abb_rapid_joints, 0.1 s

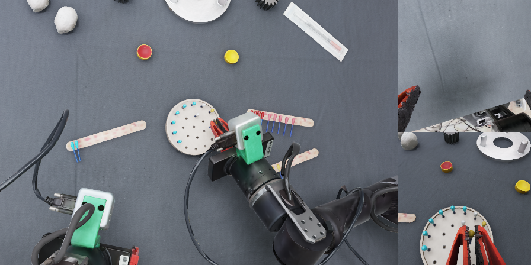R joints -5 158 -49 -101 -92 77, 370 1 84, 76 32 -56, 36 -93 -4, 4. L joints -14 125 -19 38 86 -91, 198 193 122, 11 -23 -97, -23 -95 20, 99. Camera 300 191 719, 9 -24 -97, -3 -97 24
T_ROB_R: MoveAbsJ [-5.5,158.3,-49.3,-101.5,-91.5,76.6], vmax, fine, tool0;
T_ROB_R: g_MoveTo 4.1;
T_ROB_L: MoveAbsJ [-14.0,124.6,-18.6,37.8,86.4,-91.4], vmax, fine, tool0;
T_ROB_L: g_MoveTo 99.4;

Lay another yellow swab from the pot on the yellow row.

T_ROB_R: MoveAbsJ [6.4,150.3,-41.6,-73.0,-93.2,82.2], vmax, fine, tool0;
T_ROB_R: g_MoveTo 0.0;
